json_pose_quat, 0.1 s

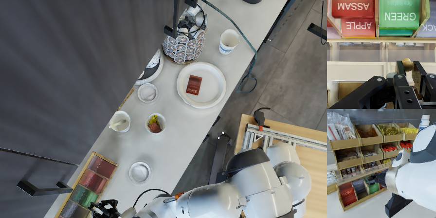R 629 273 162, 86 -19 -47, 21 98 0, 17. Camera 393 120 1389, 6 -22 -97, -96 -27 0
{"arm": {"position": [0.629, 0.273, 0.162], "rotation": [0.514, 0.093, 0.851, -0.055], "gripper": 0.017}}

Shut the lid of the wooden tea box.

{"arm": {"position": [0.618, 0.275, 0.131], "rotation": [0.542, 0.091, 0.833, -0.061], "gripper": 0.000}}
